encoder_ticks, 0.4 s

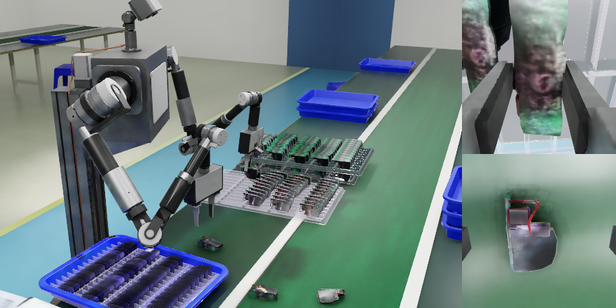R joints 127 -71 -120 -118 48 134 -98, 279 -250 88, -1 0 -100, 47 88 -1, 70. L joints -103 -95 122 -117 -13 134 -23, 383 258 70, -10 -6 -99, -30 -95 9, 23. Camera 528 -1777 873, -10 93 -34, 99 10 0
3489,1243,678,703,2596,3575,929,70,873,967,3436,711,1904,3572,1785,23

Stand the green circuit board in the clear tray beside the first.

3489,1243,678,703,2596,3575,929,70,883,972,3438,714,1906,3559,1789,11
